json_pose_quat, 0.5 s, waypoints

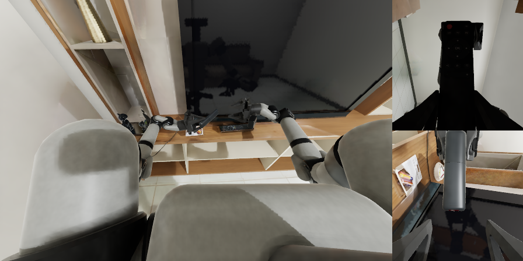R 525 -113 204, 18 95 -24, 4 23 97, 58. L 492 23 165, -1 -98 22, 5 22 98, 37. Base. Camera 64 61 543, 69 0 -72, 0 -100 -1
{"right": {"position": [0.525, -0.113, 0.204], "rotation": [0.062, 0.072, 0.783, 0.615], "gripper": 0.058}, "left": {"position": [0.492, 0.023, 0.165], "rotation": [0.779, 0.626, 0.013, -0.022], "gripper": 0.037}, "base": [0.000, 0.000, 0.000]}

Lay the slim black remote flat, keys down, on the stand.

{"right": {"position": [0.525, -0.111, 0.203], "rotation": [0.062, 0.071, 0.784, 0.614]}, "left": {"position": [0.493, 0.023, 0.167], "rotation": [0.782, 0.623, 0.013, -0.017], "gripper": 0.025}}
